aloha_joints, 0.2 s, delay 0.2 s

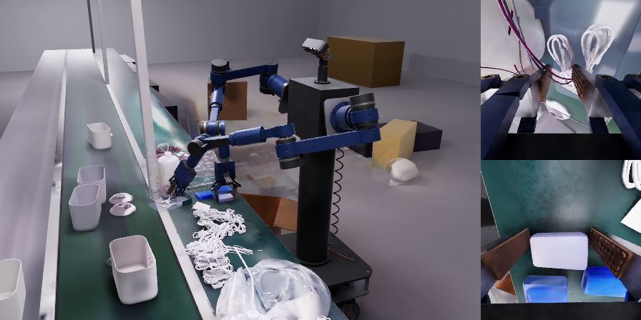R joints -3 84 -61 96 67 -26, 383 -24 8, 0 9 -100, 100 6 0, 74. L joints 5 103 -18 77 -40 -58, 614 -95 38, 38 -40 -83, -17 86 -49, 29. Camera 938 1677 851, -32 -88 -34, -94 34 0
[0.079, 1.793, -0.320, 1.347, -0.702, -1.004, 0.38, -0.054, 1.461, -1.067, 1.676, 1.176, -0.450, 0.98]

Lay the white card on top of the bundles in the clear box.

[-0.009, 1.665, -0.517, 1.391, -0.762, -1.129, 0.40, 0.055, 1.375, -1.160, 1.764, 1.232, -0.435, 1.00]
